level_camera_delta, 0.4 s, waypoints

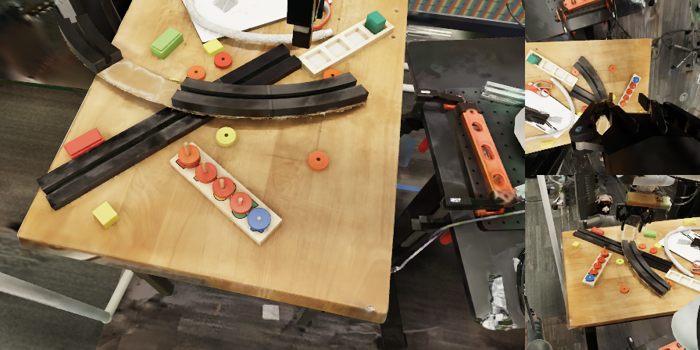R 56 360 383, -1 98 -18, -30 -17 -94, 57. Camera 634, 0 89 45, 100 0 0

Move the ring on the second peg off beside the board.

R373629439505546473501
